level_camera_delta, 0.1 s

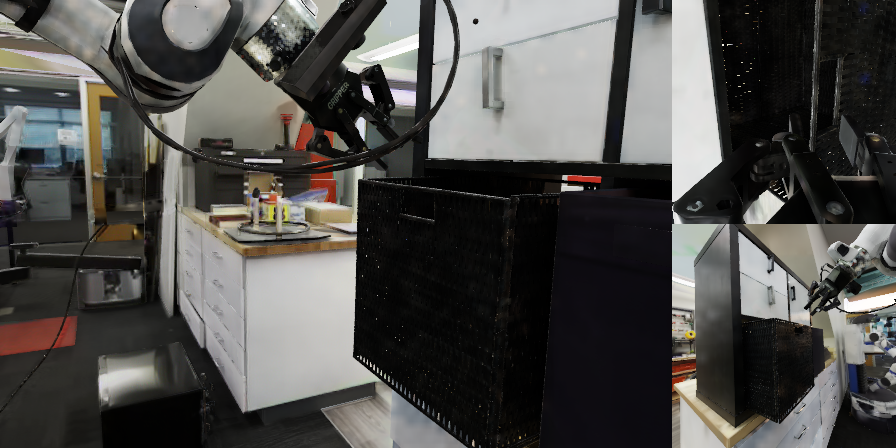R 65 -7 602, 70 62 36, -56 78 -27, 34. Camera 395, 0 15 99, 100 -3 0

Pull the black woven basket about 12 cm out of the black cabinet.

R498502498498498499499
